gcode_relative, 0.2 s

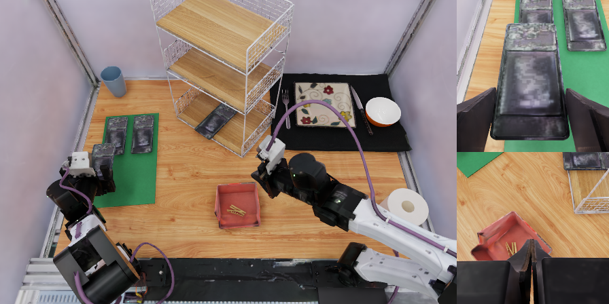R 215 -44 211, 58 72 -39, 78 -63 -1, 0. L 279 430 103, 95 9 -28, 8 -100 -4, 75. Camera -162 5 971, 51 2 -86, 1 -100 -2

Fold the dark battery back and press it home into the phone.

T2 G91 G1 X-0.3 Y-0.1 Z-1.0 A0.0 B0.0 C0.0 S34.4
